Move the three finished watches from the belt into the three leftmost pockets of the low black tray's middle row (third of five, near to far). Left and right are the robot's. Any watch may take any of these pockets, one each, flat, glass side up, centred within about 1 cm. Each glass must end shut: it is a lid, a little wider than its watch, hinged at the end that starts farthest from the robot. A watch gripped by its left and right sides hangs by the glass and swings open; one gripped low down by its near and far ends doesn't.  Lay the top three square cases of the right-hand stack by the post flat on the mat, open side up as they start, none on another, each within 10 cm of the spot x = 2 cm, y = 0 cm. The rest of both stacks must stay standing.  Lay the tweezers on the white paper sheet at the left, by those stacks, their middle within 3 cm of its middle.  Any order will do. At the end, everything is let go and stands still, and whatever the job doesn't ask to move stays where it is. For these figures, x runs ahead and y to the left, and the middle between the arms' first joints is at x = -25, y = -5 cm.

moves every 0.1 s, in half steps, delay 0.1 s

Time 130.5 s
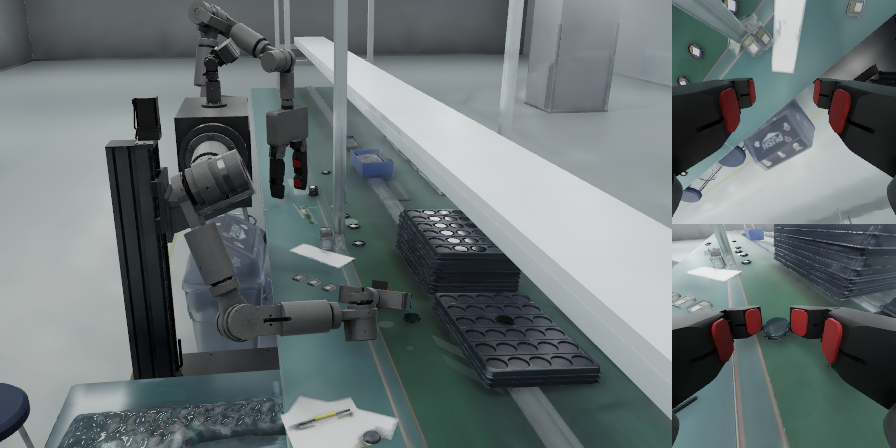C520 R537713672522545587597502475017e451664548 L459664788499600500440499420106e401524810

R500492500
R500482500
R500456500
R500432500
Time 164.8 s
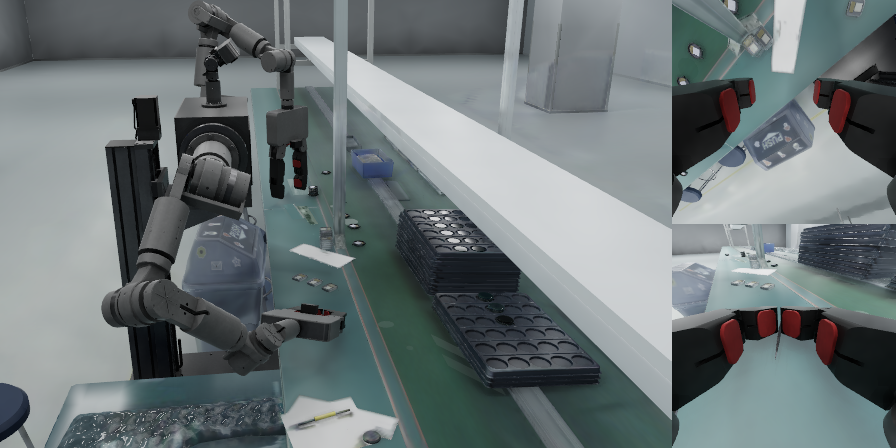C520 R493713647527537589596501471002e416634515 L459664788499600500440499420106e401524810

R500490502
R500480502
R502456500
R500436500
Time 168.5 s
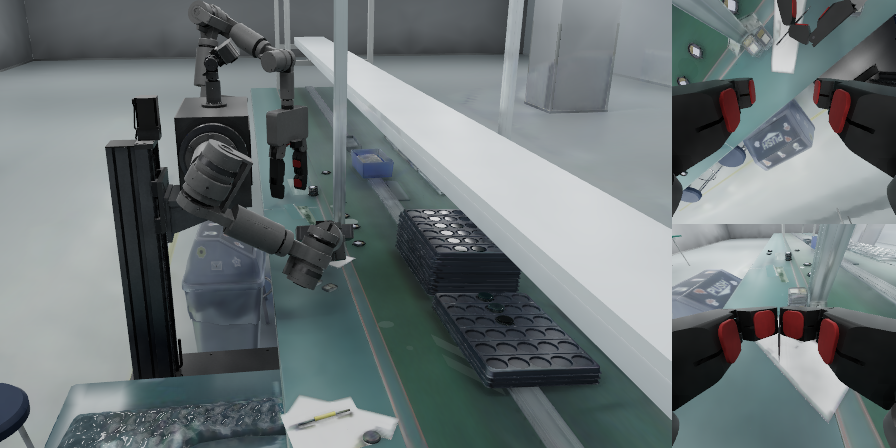C520 R485704770490543590599501510001e490640604 L459664788499600500440499420106e401524810

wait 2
R499504504
R499510506
R497510506
R497510506
R499510506
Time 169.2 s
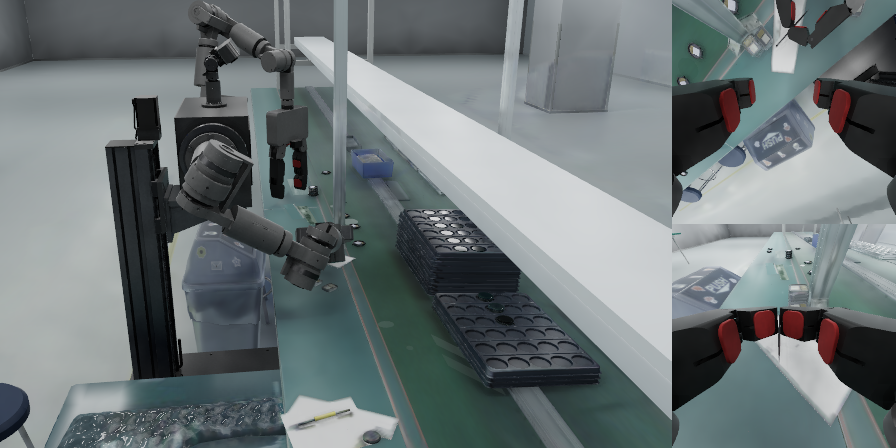C520 R485706771490544589599500511001e489641605 L459664788499600500440499420106e401524810

R497510508
R497508506
R499506504
R499506504
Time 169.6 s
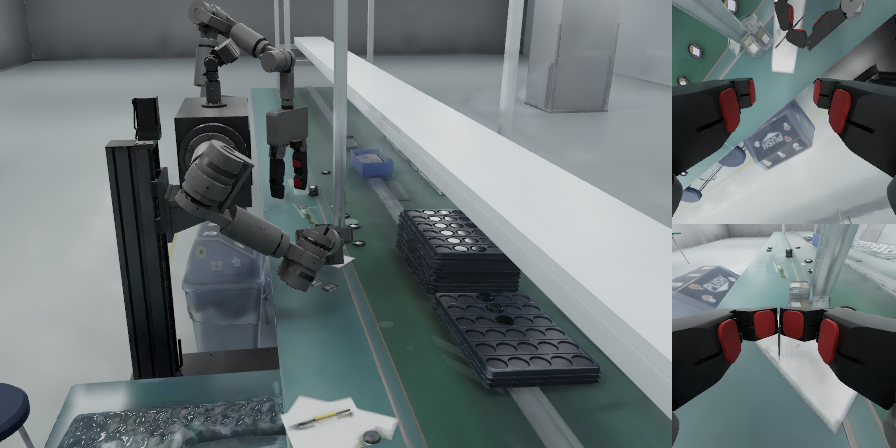C520 R485708772490544589599500511001e487643607 L459664788499600500440499420106e401524810

R497506504
R498500502500500500540
R500494502500500500540
R500490498500500500540
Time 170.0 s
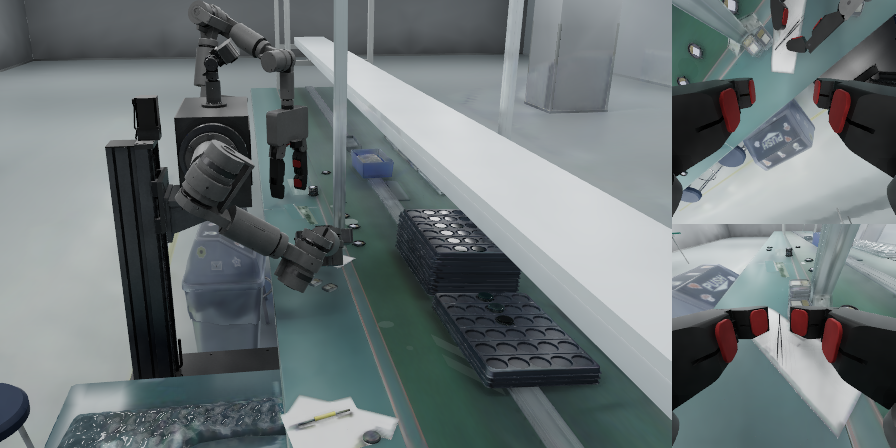C520 R485709773490544589599500511028e486643607 L459664788499600500440499420106e401524810

R501486494500500500540
R502480488500500500540
R504474482500500500531
R511456467500502500533
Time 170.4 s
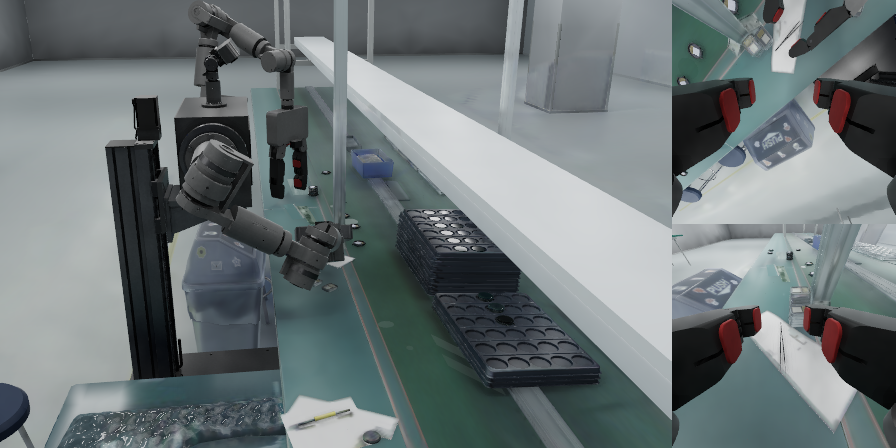C520 R484705772490543590599501511090e490639605 L459664788499600500440499420106e401524810

R513440451500502500507
R517434438
R518432428
R521432422
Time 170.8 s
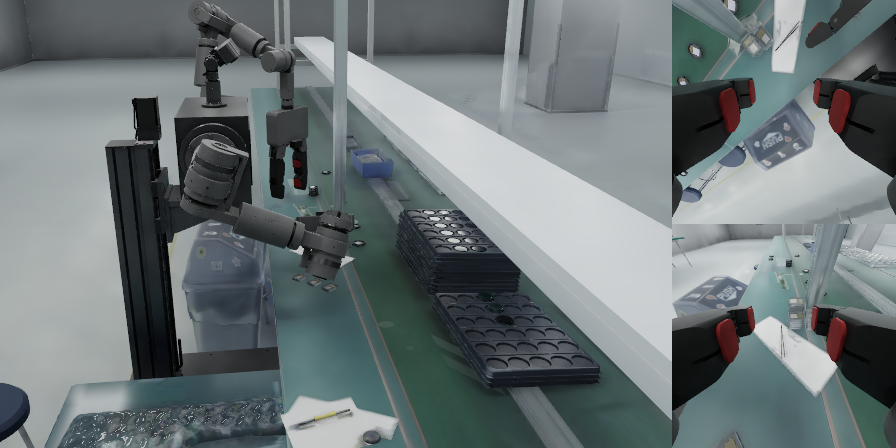C520 R485692761490543590599501511106e500628594 L459664788499600500440499420106e401524810

R521432418
R521434420
R521436420
R515464448
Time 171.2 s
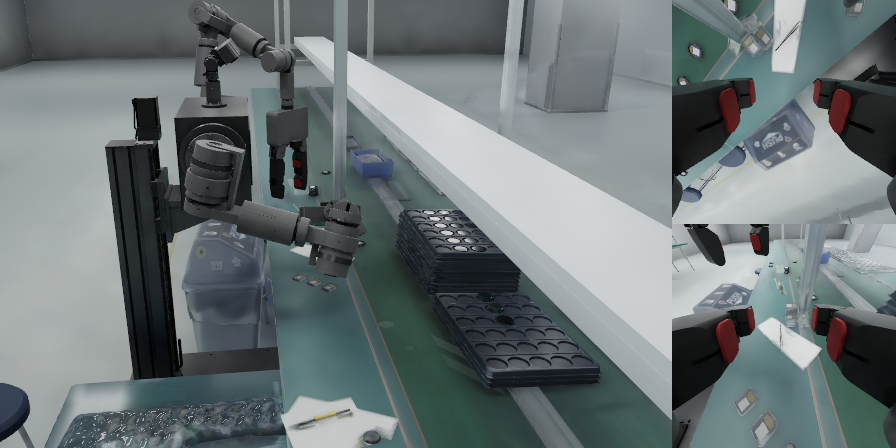C520 R488678744490543590599502510106e504619577 L459664788499600500440499420106e401524810

R510498483
hold
hold
hold
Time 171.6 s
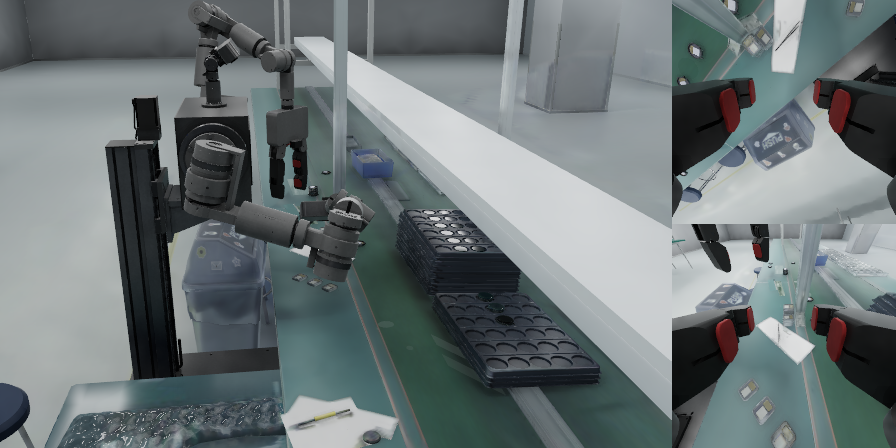C520 R491674740491543590600500510106e504619571 L459664788499600500440499420106e401524810

hold
hold
hold
hold
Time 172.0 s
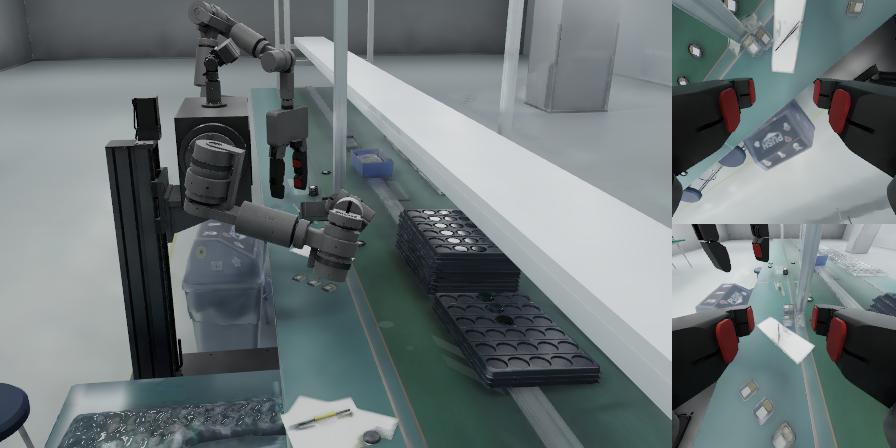C520 R491674740491543590600500510106e504619571 L459664788499600500440499420106e401524810

hold
hold
hold
hold
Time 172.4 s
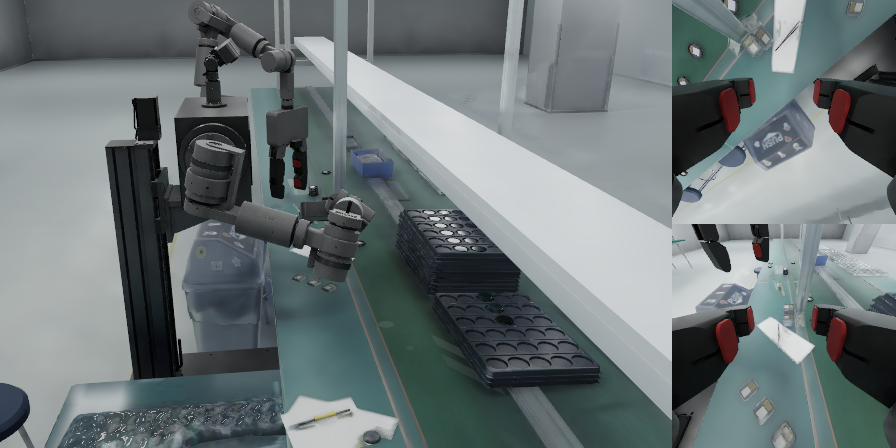C520 R491674740491543590600500510106e504619571 L459664788499600500440499420106e401524810

hold
hold
hold
hold
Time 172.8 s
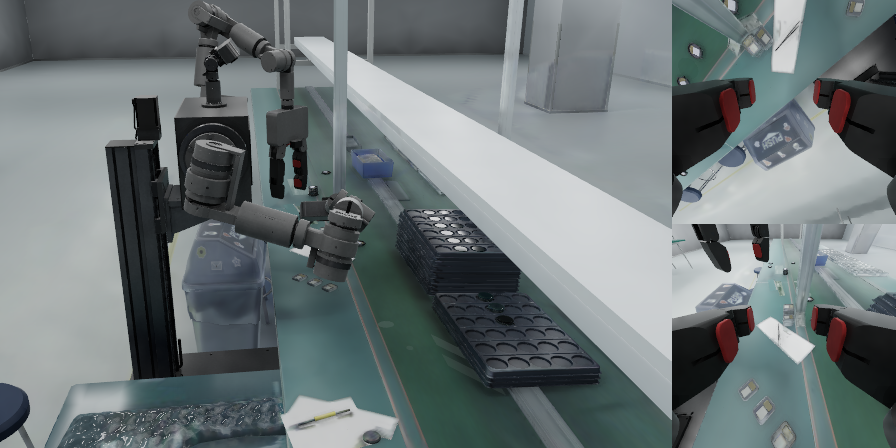C520 R491674740491543590600500510106e504619571 L459664788499600500440499420106e401524810

done
